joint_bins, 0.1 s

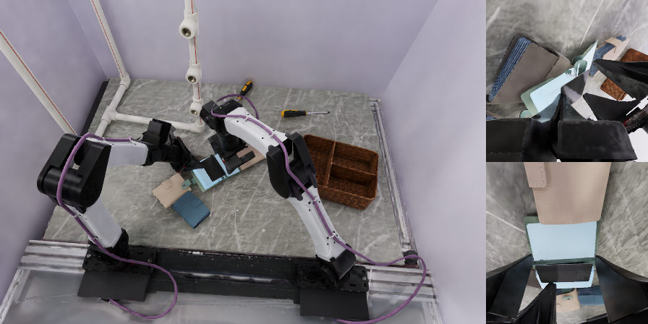R joints 44 140 124 -73 10 99, 346 37 49, 15 -11 -98, -81 -58 -6, 88. L joints -14 97 44 -1 26 -59, 323 120 48, 41 -55 -73, 44 -59 68, 0. Camera -180 -46 910, 52 2 -85, 7 -100 2

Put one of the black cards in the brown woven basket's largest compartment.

128 128 128 128 128 128 255 128 128 128 128 128 128 0
